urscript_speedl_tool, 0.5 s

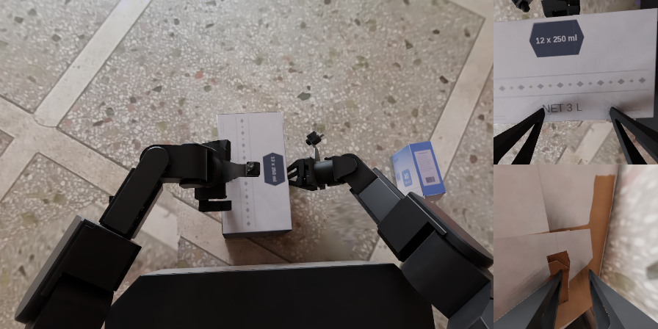R 127 887 179, -85 52 -5, 52 86 1, 39. L -18 778 153, 35 94 3, 2 2 -100, 99. Camera 950, 3 97 24, 100 -4 0

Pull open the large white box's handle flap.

speedl(in_tool([0.000, 0.025, -0.001, -0.47, -0.01, -0.03]), a=5) # right
rq_move(154) # right
speedl(in_tool([0.001, 0.000, 0.000, 0.00, 0.00, 0.00]), a=5) # left
rq_move(0) # left
